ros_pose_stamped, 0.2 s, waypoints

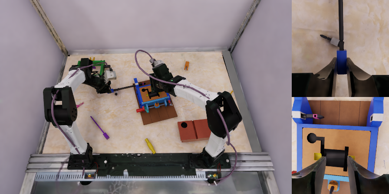R 379 -46 111, 62 29 -73, 30 -95 -12, 36. L 389 217 74, 17 -68 -72, -97 -25 0, 16. Camera -159 -17 945, 49 3 -87, 0 -100 -3
right_pose: {position: {x: 0.3790, y: -0.0464, z: 0.1114}, orientation: {x: -0.921, y: -0.119, z: -0.353, w: 0.111}}
right_gripper: {position: 0.0360}
left_pose: {position: {x: 0.3892, y: 0.2168, z: 0.0739}, orientation: {x: 0.732, y: -0.569, z: 0.296, w: 0.232}}
left_gripper: {position: 0.0160}

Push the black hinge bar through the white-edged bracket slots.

right_pose: {position: {x: 0.3790, y: -0.0464, z: 0.1114}, orientation: {x: -0.921, y: -0.118, z: -0.354, w: 0.112}}
right_gripper: {position: 0.0364}
left_pose: {position: {x: 0.3942, y: 0.1990, z: 0.0739}, orientation: {x: 0.731, y: -0.568, z: 0.298, w: 0.234}}
left_gripper: {position: 0.0000}
